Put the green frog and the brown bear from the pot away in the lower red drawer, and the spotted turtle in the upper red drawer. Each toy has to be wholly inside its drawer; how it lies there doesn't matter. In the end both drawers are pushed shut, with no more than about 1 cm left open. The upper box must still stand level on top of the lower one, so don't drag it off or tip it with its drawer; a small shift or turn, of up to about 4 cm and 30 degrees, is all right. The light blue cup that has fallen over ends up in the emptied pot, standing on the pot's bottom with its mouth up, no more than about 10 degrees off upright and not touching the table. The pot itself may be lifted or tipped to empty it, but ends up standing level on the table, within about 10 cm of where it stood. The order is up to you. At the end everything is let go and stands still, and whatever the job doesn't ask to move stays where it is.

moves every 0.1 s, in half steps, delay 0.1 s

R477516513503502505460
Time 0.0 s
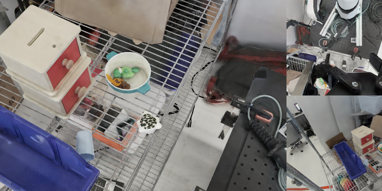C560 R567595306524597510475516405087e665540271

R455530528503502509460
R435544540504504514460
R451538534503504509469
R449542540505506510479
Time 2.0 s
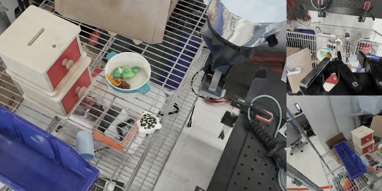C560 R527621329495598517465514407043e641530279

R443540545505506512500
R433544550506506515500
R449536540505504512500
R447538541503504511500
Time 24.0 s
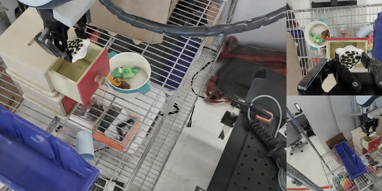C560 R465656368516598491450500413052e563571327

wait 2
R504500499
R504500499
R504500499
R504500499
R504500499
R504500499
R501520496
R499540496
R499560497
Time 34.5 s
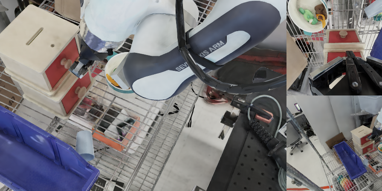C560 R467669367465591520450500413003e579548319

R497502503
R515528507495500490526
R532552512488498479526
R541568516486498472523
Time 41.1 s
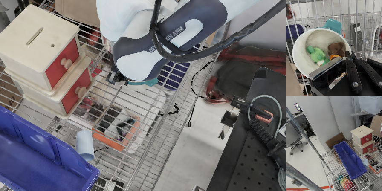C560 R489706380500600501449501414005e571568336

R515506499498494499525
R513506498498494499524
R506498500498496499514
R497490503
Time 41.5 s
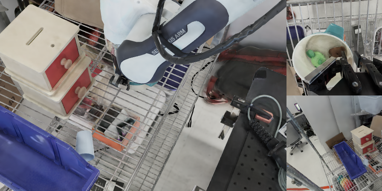C560 R491708380501600500451501413027e571568336

R493486502
R492486499
R492486499
R492490498
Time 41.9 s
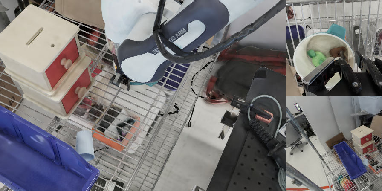C560 R491708381500600501452501412030e572568336

R495494496
R497498495
hold
R503458497
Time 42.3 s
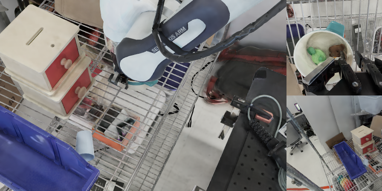C560 R490707380500600501452501412030e572567336

R503418499
R503420499
R505438497
R510470495
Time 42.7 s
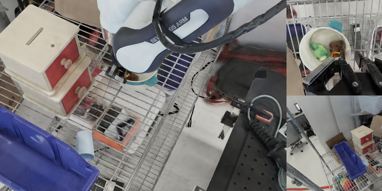C560 R489698381500600501452501413030e574564334

R513496492
R514508490
R511508491
R506502496
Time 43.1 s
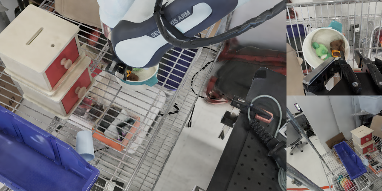C560 R490696381501600500451501413030e575562334

hold
R497496501
R497494501
R497496501
R497496501
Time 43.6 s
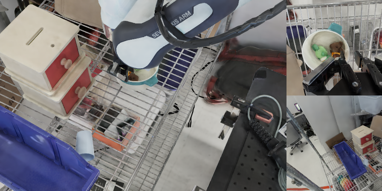C560 R491697380501600500451500413030e575562334

hold
hold
hold
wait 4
R475498486508500515523
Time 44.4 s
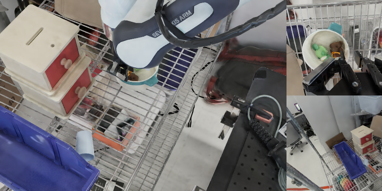C560 R491696380501600500452500413030e575562333

R454494472515502530523
R440490457523502539520
R438486446526504542510
R442484445527504540500
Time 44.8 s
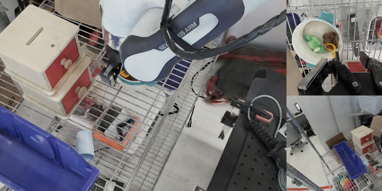C560 R481695376481598508452498412053e574560331

R452486453525504533500
R463488465520504528500
R477490480515504518500
R481492487512504514500
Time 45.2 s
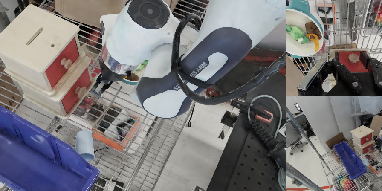C560 R474694370466592517451499413052e571559325

R482492492511504512500
R480494491511502512500
R480498489509502511500
R479500487510502509500
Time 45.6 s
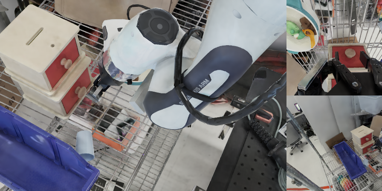C560 R472692368459588522450499413052e569559320

R479504487508502509500
R477508488508502509500
R478510489506500508500
R483514494504502506500
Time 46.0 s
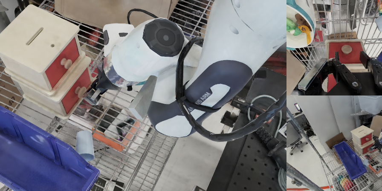C560 R470690366454585526450499413052e567559316

R488514498
R489514501
R489514501
R490512499
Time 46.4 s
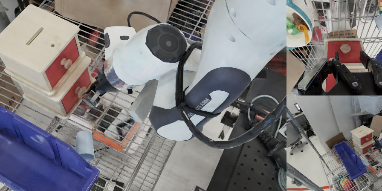C560 R469690366453584527450499413052e565560314

R490514499
R490512499
R489510501
R488506505
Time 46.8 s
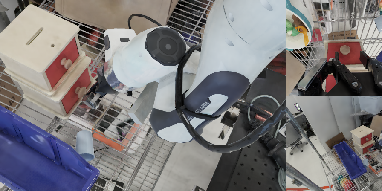C560 R469692365453584527450500414052e565561314

R489502507
R492500506
R497498503
hold
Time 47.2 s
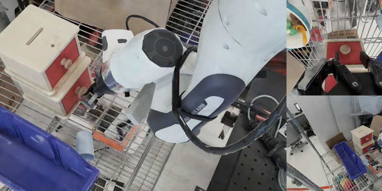C560 R468692366453584528449500414052e563562314

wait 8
R489524507
R478550516499498497500
R468566521
R459574522
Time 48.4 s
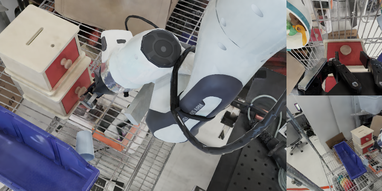C560 R467694367453584528449500414052e562564314

R458568520
R458560518
R467540512
R477524507
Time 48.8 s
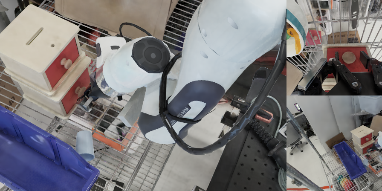C560 R463703369453584527449500414052e559571317

R484512503
R489506501
R492504499
R494506500
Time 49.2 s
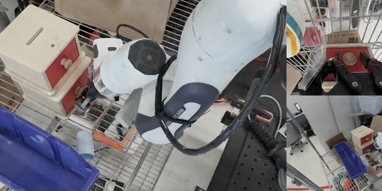C560 R461705370453584528449500414052e557574318

R494506498500498500460
R496506501500496500460
R498504499501496498460
R500502500501498498460
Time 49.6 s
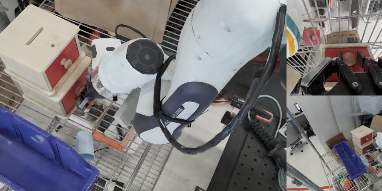C560 R461705370453584527450499414036e557575319

R500500500502498501468
R500500500502498501468
R500500500502498501468
hold
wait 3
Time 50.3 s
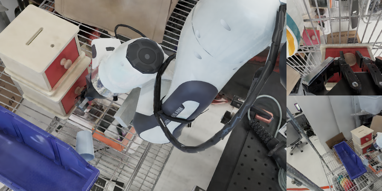C560 R461705370453584527450500413032e558575319

R521500488
R539500477
R559500467
R576498455
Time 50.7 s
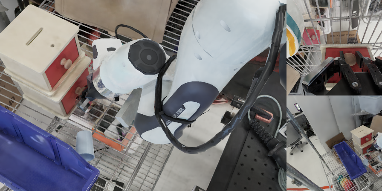C560 R462705370452583527451500413032e557574319

R584498449
R586498450497504495490
R579498452496506494490
R564496460496506494490
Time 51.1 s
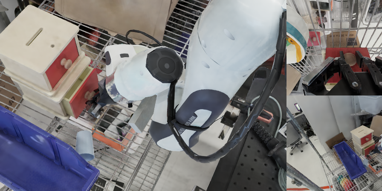C560 R468705366451583527453501412032e558572316

R556496464495506496490
R550496468497506497490
R548496469496504499490
R547496471496504499490
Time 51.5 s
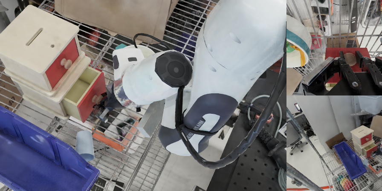C560 R473705364452583527452501412032e558570314

R545496471496504499490
R545496471496506499490
R543496472496506499490
R538496474496506499490
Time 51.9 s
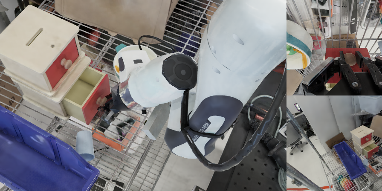C560 R476705362452583527453501412032e559569313

R533496477496506499490
R528496480496506499490
R525496481496506499490
R525496481496506499490
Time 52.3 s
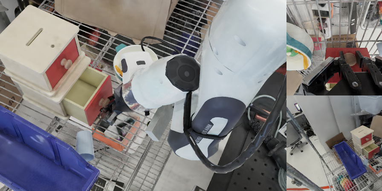C560 R477705361452583527453501412032e559568313

R525496481498506499490
R522496484498506499490
R516496489
R508496494
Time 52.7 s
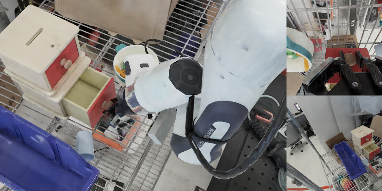C560 R480705359453584527451501413032e559567311

R502496501
R496496505
R494496506
R494496506
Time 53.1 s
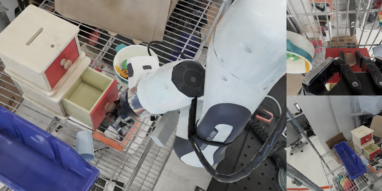C560 R481705358453584527451501413032e559566310

R494496506
R494496506
R494496506
R494496506
R494496506
R494496506499500502518
R494496506499500502518
R496496507499500502518
R496498505500498500511
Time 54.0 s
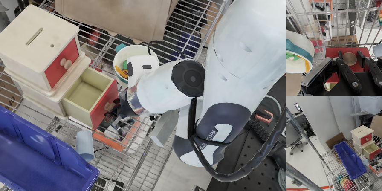C560 R480705359453584527450500413043e559566310

hold
R502504494
R502504492
R502504494
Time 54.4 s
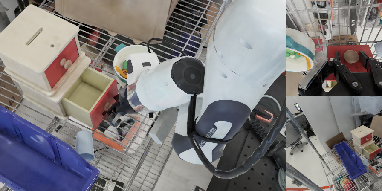C560 R480704360452584527450500413050e560566311

R502504494
R503504497
R503504497
R503504497
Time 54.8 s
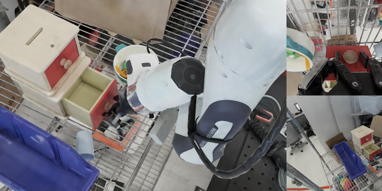C560 R480704359452584527451500413050e560566311

R523474487496498486490
R543444476492494474490
R559428475498484466493
R568414480505474466500
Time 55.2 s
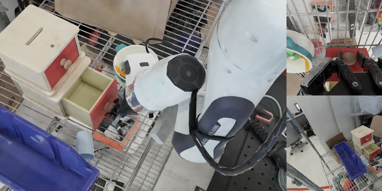C560 R482703358457587525453502412039e562563311

R566430505511466468500
R562454524512464468500
R553476551512462468500
R541490568512460470500
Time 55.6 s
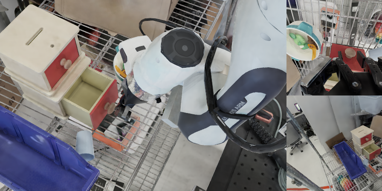C560 R490693360469592523471514405039e573552313

R529498579512460470500
R518500588511458472500
R510500592509458471500
R504502592509458471500
